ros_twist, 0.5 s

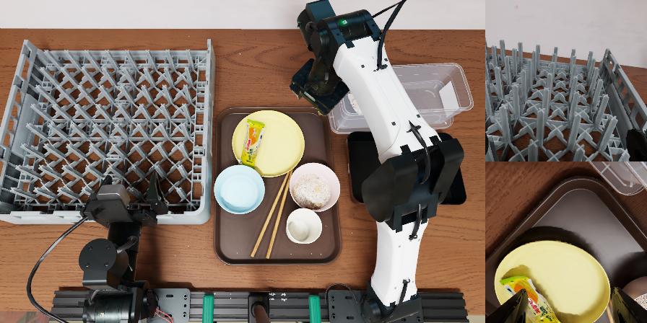R 433 -118 146, 8 1 -100, -67 -74 -6, 54. L 245 259 165, 99 3 -12, 5 -99 11, 92. Camera 63 33 793, 33 0 -94, 1 -100 0

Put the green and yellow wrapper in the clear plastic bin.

right_twist: {linear: {x: -0.056, y: 0.182, z: -0.091}, angular: {x: -0.10, y: 0.15, z: 0.81}}
right_gripper: {position: 0.055}
left_twist: {linear: {x: 0.000, y: 0.000, z: 0.000}, angular: {x: 0.00, y: 0.00, z: 0.00}}
left_gripper: {position: 0.092}
